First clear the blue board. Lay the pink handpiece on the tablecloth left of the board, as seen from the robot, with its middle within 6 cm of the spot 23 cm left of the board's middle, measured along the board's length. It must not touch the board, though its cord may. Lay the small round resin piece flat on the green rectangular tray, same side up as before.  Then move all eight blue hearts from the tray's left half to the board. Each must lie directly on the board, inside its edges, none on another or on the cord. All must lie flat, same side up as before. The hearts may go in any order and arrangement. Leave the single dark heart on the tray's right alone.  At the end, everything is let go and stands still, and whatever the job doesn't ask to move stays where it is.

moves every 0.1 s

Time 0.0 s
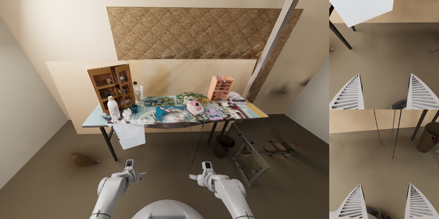C535 R562712346498586551600503499119e553605228 L452711348501586551600498502119e440606229 E500536

R501500496 L500497501500504501500 E502502
R502500492 L500493501500507503500
R505499482 L498483502500515502500
R508498475 L498475503500523501500
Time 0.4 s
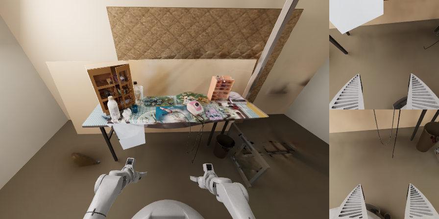C535 R563712341498586551600503499119e554605223 L454706348508586551599499486119e431603231 E500536

R512498463 L493466505500530502500
R514498456 L494460507500535501500
R515498450 L490457509500538502500
R514498449 L489455512500538504500
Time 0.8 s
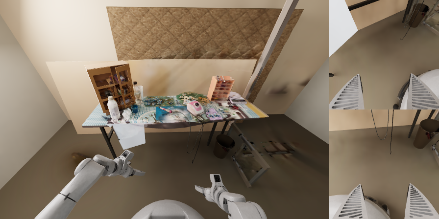C535 R568710328498586551600503499119e556602210 L455693349530586542583497445119e407593240 E500536

R514498449 L489454514499538505500
R514498449 L490453516498538506500
R515498449 L488450520499537508500
R514498449 L487448524500536510500
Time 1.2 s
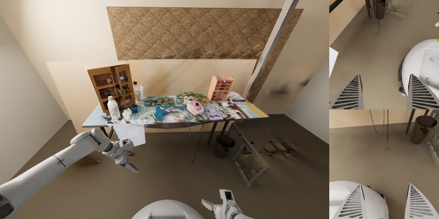C535 R574709306498586551600503499119e558593193 L455675349541590512535497407119e393571264 E500536

R514497449 L491447524501531510500
R514497449 L494446525502527509500e500459545
R514497449 L498448520502518509500e499459537
R514497449 L497445523503511509500
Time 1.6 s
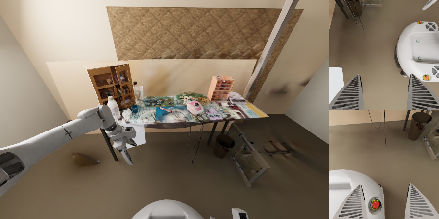C535 R579707290498586551600503499119e560583181 L453660353532595499504498400119e393557280 E500536

R514497449 L499447518502505510500
R514497449 L499446519503500510500
R514498448 L499443521504499509500
R514498448 L500444519503499509500
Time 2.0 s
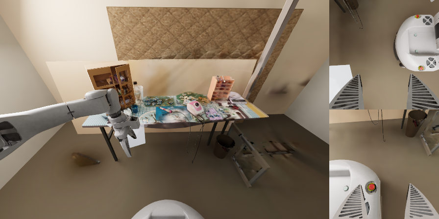C535 R586706268498586551600503499119e561571171 L453642356516599498500498400119e395536292 E500536

R513497449 L501443520503499509500
R513497450 L503442521503500509500
R512498457 L504449518503500507500
R510498463 L504454517504500506500
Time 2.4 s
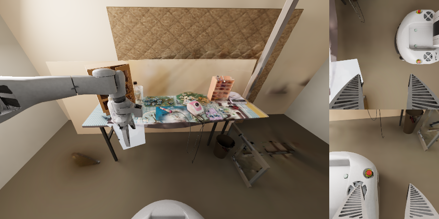C535 R590705253498586551600503499119e561563166 L454626360505600499500499400119e400518300 E500536

R506498476 L502470510502500504500
R504499484 L502480507501500503500
R503500493 L501490503e507485503
R502500497 L502495502
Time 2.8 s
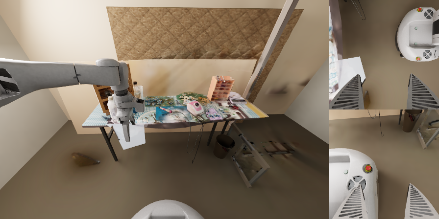C535 R591704246498586551600503499119e561560165 L454618361500600499500499400119e405509302 E500536

L501497504
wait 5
B505499500
B510499500
B515498500
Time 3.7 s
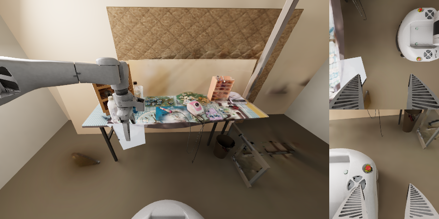C535 R592704246498586551600503499119e561560165 L454617363501600500500500400119e405508303 E500536

B518497500
B520497500
B521496500
B521496500
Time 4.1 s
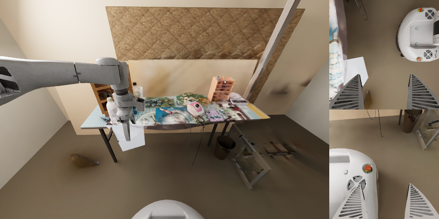C536 R588708244498586551600503499119e558564163 L451621361501600500500500400119e402512300 E500536

B522496500
B522496500
B522496500
B521496500
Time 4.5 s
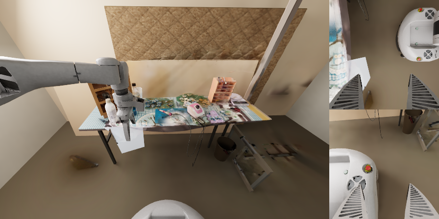C535 R592705248498586551600503499119e561562167 L455619364501600500500500400119e406510304 E500536

B521496500
B521495500
B521495500
B522495500
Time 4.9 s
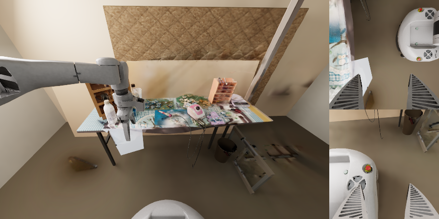C536 R589706246498586551600503499119e558562165 L452620362501600500500500400119e403511302 E500536

B522496500
B522496500
B521496500
B521496500
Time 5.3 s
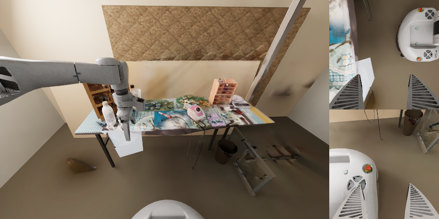C535 R592707247498586551600503499119e561563166 L454620364501600500500500400119e405511303 E500536

B521496500
B521495500
B522495500
B522495500
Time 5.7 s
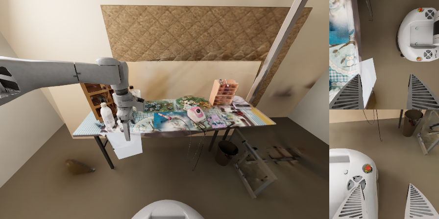C535 R591706246498586551600503499119e560562165 L453619363501600500500500400119e404510302 E500536

B522496500
B522496500
B521496500
B521496500
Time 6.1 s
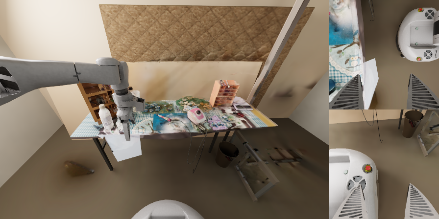C536 R597706242498586551600503499119e566562162 L459619359501600500500500400119e410510299 E500536

B521496500
B521495500
B521495500
B521495500
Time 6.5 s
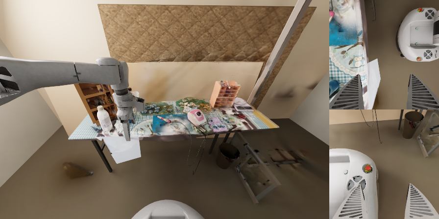C536 R592706246498586551600503498119e561562166 L456619364501600500499500400119e406510304 E500536

B522496500
B522496500
B522496500
B522496500
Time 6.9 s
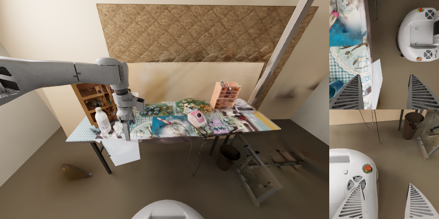C537 R590708245498586551600503498119e558564165 L454621363501600500499500400119e404512304 E500536

B521496500
B521495500
B521495500
B521495500
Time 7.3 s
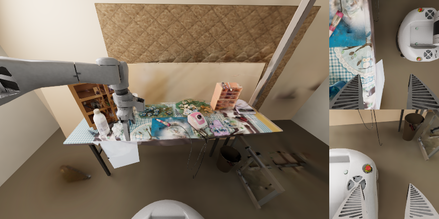C536 R595708245498586551600503499119e564564164 L457622361501600500500500400119e408513301 E500536

B522496500
B522496500
B522496500
B521496500
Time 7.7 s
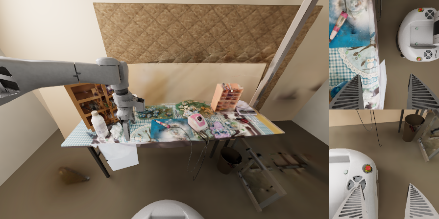C535 R591705246498586551600503499119e559561165 L453618363501600500500500400119e404509303 E500536

B521496500
B521495500
B521495499
B522495500
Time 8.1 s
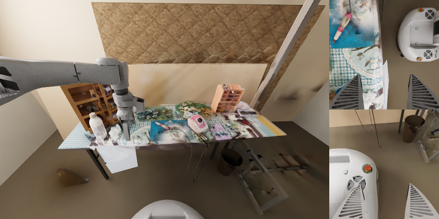C536 R594705247498586551600503499119e562561166 L457619363501600500500500400119e407510303 E500536

B522496500
B522496500
B522496500
B521496500
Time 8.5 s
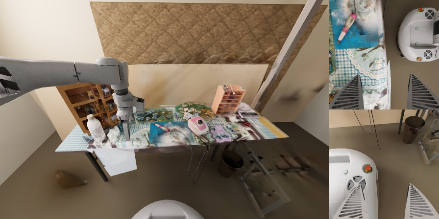C536 R590709248497586551600503500119e560565166 L451622362501600500501500400119e403513301 E500536

B521496500
B521495500
B521495500
B521495500
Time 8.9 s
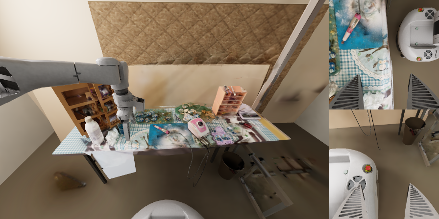C535 R591705247498586551600503499119e560561166 L454618364501600500500500400119e404509304 E500536

B522496500
B522496500
B522496500
B522496500
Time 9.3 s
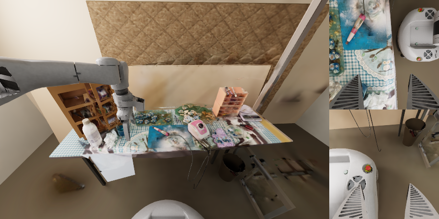C536 R591706245498586551600503500119e560563164 L453620361501600500501500400119e404511301 E500536

B521496500
B521496500
B521495500
B521495500
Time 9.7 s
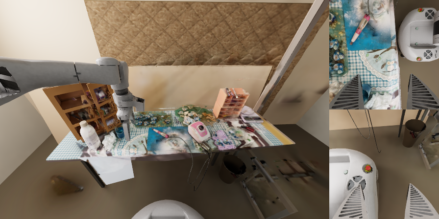C536 R590706245498586551600503499119e559562164 L452619361501600500500500400119e403510301 E500536

B521495500
B522496500
B522496500
B522496500
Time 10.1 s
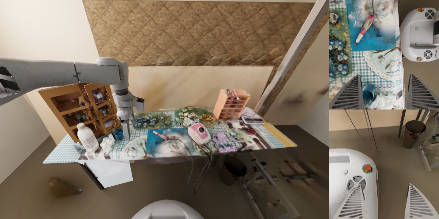C536 R592708247498586551600503499119e562564166 L455621363501600500500500400119e406512302 E500536

B522496500
B521495500
B521495500
B521495500
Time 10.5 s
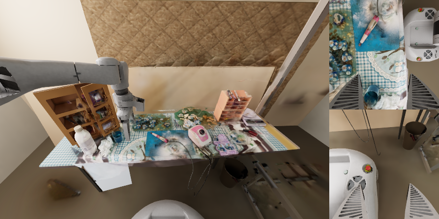C535 R588707246498586551600503499119e557563165 L450620362501600500500500400119e401511302 E500536

B521496500
B521496500
B521496500
B522496500
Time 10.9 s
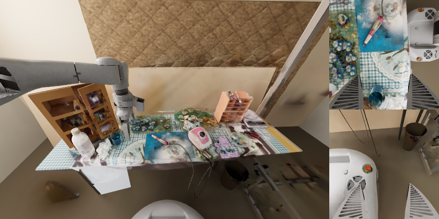C536 R587705250498586551600503500119e556561169 L449618365501600500501500400119e400509305 E500536

B522496500
B522496500
B522496500
B521495500
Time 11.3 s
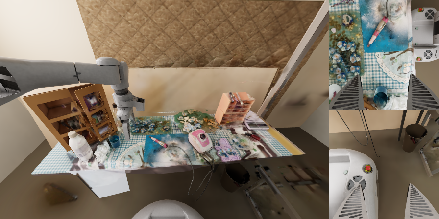C535 R590708249498586551600503499119e559564168 L452621365501600500500500400119e403512305 E500536

B521495500
B521495500
B521496500
B522496500
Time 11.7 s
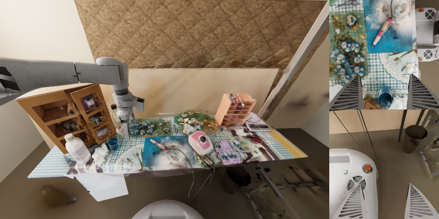C535 R591709251498586551600503499119e560565170 L453622367501600500500500400119e404513307 E500536

B522496500
B522496500
B522495500
B521495500
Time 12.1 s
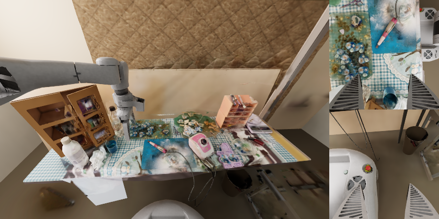C536 R587711243498586551600503498119e555567162 L450624361501600500499500400119e401515301 E500536

B521495500
B521496500
B521496500
B521496500
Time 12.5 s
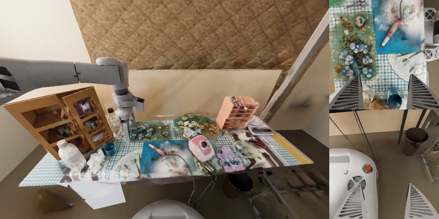C536 R588704243498586551600503499119e557560162 L450617360501600500500500400119e401508299 E500536

B521496500
B522496500
B522496500
B522495500
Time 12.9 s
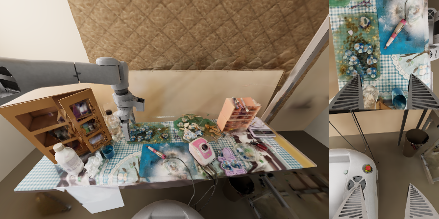C536 R591708244498586551600503498119e559564163 L454622361501600500499500400119e404513301 E500536

B522495500
B521495500
B521496500
B521496500
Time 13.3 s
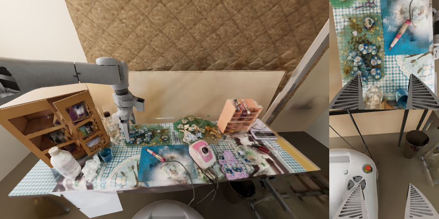C536 R590705245498586551600503499119e559561164 L453618362501600500500500400119e404509302 E500536

B521496500
B522496500
B522495500
B522495500
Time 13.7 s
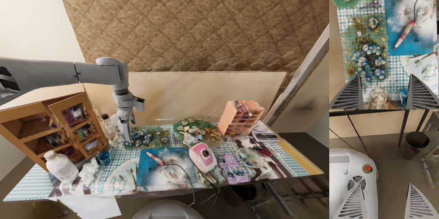C536 R594711243498586551600503499119e563567162 L456624360501600500500500400119e407515300 E500536

B521495500
B521496500
B521496500
B521496500
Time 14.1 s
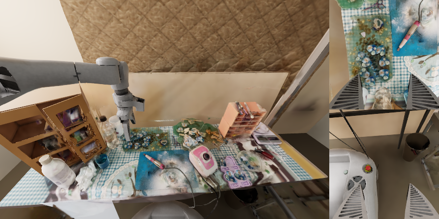C536 R594706241498586551600503499119e562562160 L457619358501600500500500400119e407510298 E500536

B522496500
B522496500
B522496500
B522495500
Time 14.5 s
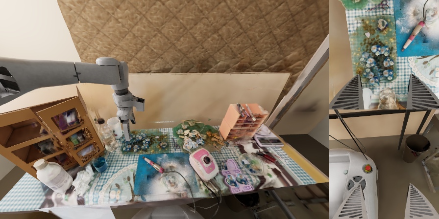C536 R590707246498586551600503500119e559563165 L451620362501600500501500400119e403511302 E500536

B516496500
B511497500
B507497500
hold
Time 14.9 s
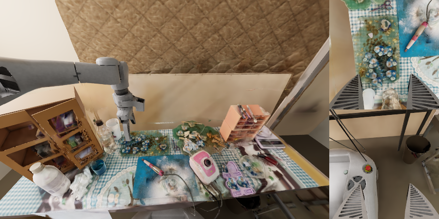C536 R591707240499586551600503497119e559563159 L455620359501600500498500400119e405511299 E500536

hold
hold
hold
hold
L503500496500502500460
